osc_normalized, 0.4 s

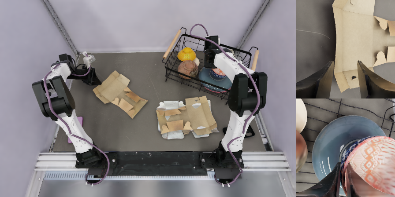R 504 -322 125, 58 -36 -73, -23 -93 27, 10. L 434 346 93, 43 -62 -65, -59 -74 32, 41. Camera -109 19 850, 48 3 -87, 0 -100 -4

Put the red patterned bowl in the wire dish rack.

[0.000, 0.001, 0.003, 0.000, 0.000, 0.000, 1.00, 0.002, 0.002, 0.000, 0.003, -0.002, 0.001, 0.13]
